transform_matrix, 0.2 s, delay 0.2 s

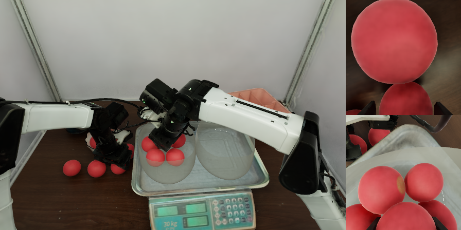R 315 36 169, 42 23 -88, 77 -61 21, 54. L 320 199 35, 5 -14 -99, -39 -91 11, 67. Camera -162 14 657, 77 -1 -64, -1 -100 0
right matrix: 0.486 0.768 0.416 0.315 0.763 -0.605 0.226 0.036 0.425 0.208 -0.881 0.169; gripper: 0.054
left matrix: 0.919 -0.390 0.051 0.320 -0.380 -0.914 -0.144 0.199 0.102 0.113 -0.988 0.035; gripper: 0.067

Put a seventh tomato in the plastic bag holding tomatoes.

right matrix: 0.488 0.770 0.411 0.318 0.758 -0.607 0.237 0.035 0.432 0.195 -0.880 0.166; gripper: 0.052
left matrix: 0.917 -0.393 0.062 0.321 -0.381 -0.913 -0.146 0.197 0.114 0.110 -0.987 0.032; gripper: 0.059
